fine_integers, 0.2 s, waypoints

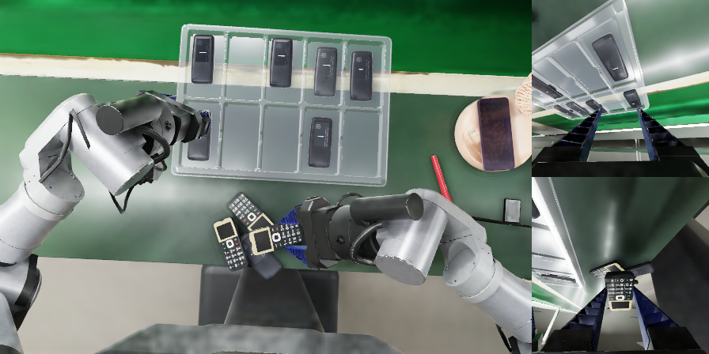R 149 -38 87, -8 52 -85, -96 -26 -6, 47. L 384 159 115, 35 -18 -92, 37 93 -4, 67. Camera 218 5 854, 5 0 -100, 5 -100 0
14912,-3807,8705,-21619,16307,5474,4684,38419,15924,11477,5057,27077,-1587,6715

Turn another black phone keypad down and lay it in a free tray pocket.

22846,-2658,11285,-20547,12621,4431,3030,43293,15931,12489,8813,24245,-2519,6768
